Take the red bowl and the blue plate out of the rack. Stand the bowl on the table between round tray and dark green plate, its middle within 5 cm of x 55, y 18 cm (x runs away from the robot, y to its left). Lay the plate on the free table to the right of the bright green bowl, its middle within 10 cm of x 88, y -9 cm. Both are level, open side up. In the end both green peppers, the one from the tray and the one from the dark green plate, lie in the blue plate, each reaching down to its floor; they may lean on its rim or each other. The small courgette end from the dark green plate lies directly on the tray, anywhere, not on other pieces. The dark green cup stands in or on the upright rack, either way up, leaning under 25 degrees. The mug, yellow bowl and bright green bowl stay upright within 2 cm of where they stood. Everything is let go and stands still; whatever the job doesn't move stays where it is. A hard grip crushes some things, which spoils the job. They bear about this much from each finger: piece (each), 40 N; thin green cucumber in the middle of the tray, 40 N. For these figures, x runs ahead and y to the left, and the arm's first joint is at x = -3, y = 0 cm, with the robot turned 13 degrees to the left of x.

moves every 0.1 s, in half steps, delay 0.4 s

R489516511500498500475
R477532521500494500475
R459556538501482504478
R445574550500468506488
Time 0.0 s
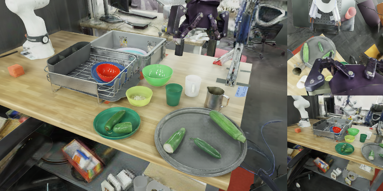C535 R527559366493595471411481460088e586470281

R430592563498452509500
R420600572499442511500
R412608580497434513500
R409610583498432515500
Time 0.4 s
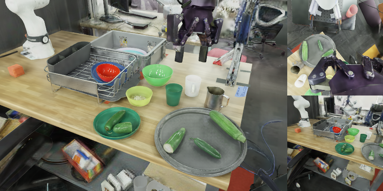C535 R524565370493596472414480454063e583469287

R409610585498430515500
R407610585496430516500
R407610583496430516500
R405610586498430515500
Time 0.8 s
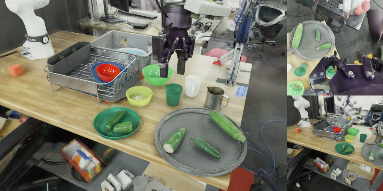C535 R514580379498596471433477429064e573469303

R407612585498430517500
R409612585498430515500
R416608581500432515500
R424606579501434512500
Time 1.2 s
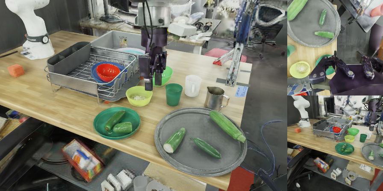C535 R502596390502596471464473411064e560475320

R436598569501444510500
R444592561500450508500
R455582549502464506500
R463574541502474506500
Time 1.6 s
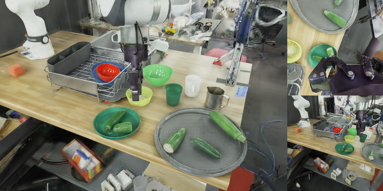C535 R490612400504596471499471404064e549486335

R478560525501484504500
R488548516501490502500
R494530510501494502500
R496516509
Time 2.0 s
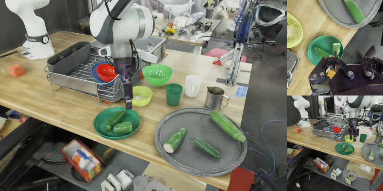C535 R483625406507596472519472406064e542496344

R498506509
R498502507
R500502506
R501504504
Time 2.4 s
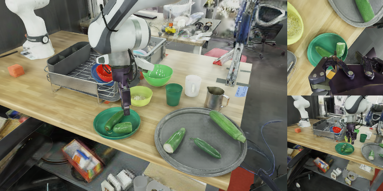C535 R482631407507596472521471407064e540500347

R501504504
R501504504
R501502502
R501502502
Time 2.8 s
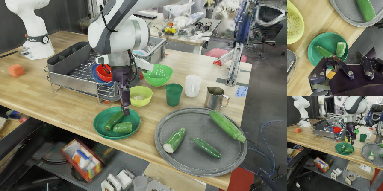C535 R481631408506596473522472407064e539501347

hold
hold
hold
R495516495500504500500
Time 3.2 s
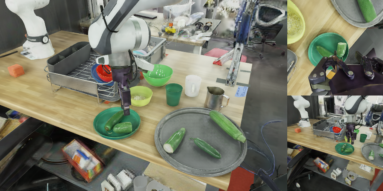C535 R482631408506596473523472407064e540501347

R488532493500510500500
R484550488500516500500
R483564482499524498500
R486564479499524498500
R489562476498522501500
R492550477498516501500
R494542477498512501500
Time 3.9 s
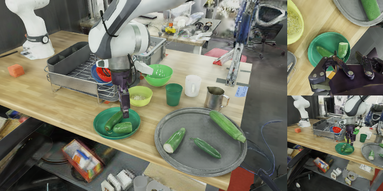C535 R480637408506596473520473406064e539504349

R496532478498510501500
R496524478500510500500
R495514481500510500500
R497506482500508500500
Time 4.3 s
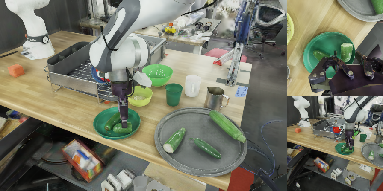C535 R480646406504596473515473405064e537508351

R497500482498508501500
R498498484498508499500
R500496484498508499500
R500496484498508499500
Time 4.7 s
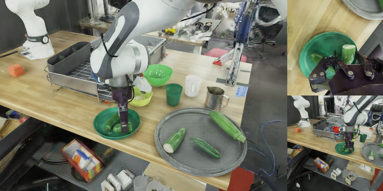C535 R479649405504596473514473405064e536510352

R500496485499506498500
R503496489
R507496494
R508494500
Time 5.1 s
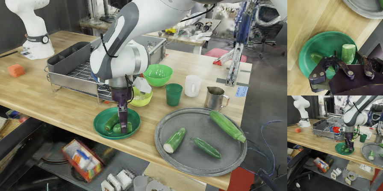C535 R479649405503596473513472405064e536510352

R507492502
R504492501
R502494499
hold
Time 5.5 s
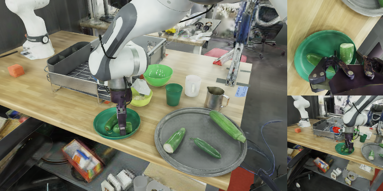C535 R479650403504596472511472405064e535510351

hold
hold
hold
hold
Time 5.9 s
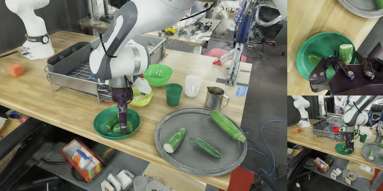C535 R479649403504596473510472404064e536509350

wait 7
R499502502500500500460
R499502502500500500460
R499502502500500500460
R499502502500500500460
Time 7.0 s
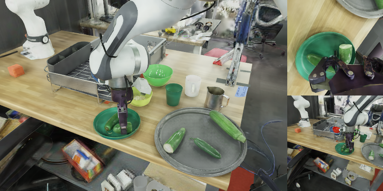C535 R479649403504596473510473404064e536508350

R499502502498500501460
R499502502498500501465
R499502502498500501465
R499502502498500501465
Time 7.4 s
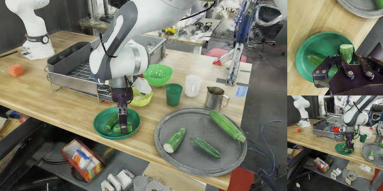C535 R479649403504596473510473404036e536508350

R499478502
R499454502
R522428504498504501490
R549406503498508501490
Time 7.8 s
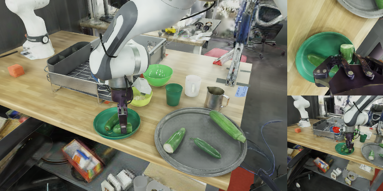C535 R479649403504596473510473404036e536508350

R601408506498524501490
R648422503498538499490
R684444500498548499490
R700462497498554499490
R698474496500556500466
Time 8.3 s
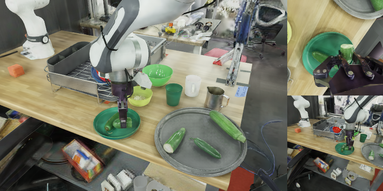C535 R482641407501596474507474404036e539504349

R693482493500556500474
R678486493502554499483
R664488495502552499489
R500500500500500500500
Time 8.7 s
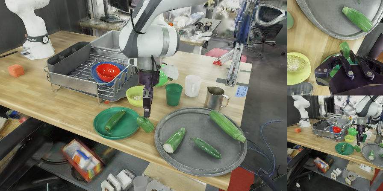C535 R509636412495596472483472406018e550495348

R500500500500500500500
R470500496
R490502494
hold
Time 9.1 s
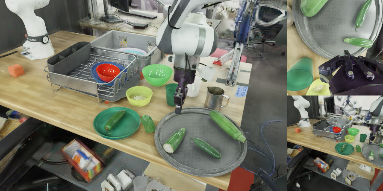C535 R534636414489596474460472413001e558491347

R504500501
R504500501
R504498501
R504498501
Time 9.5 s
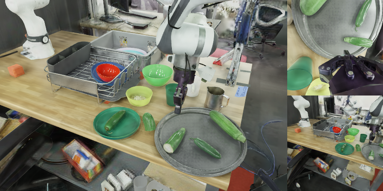C535 R530636413489596474463471412001e559491347

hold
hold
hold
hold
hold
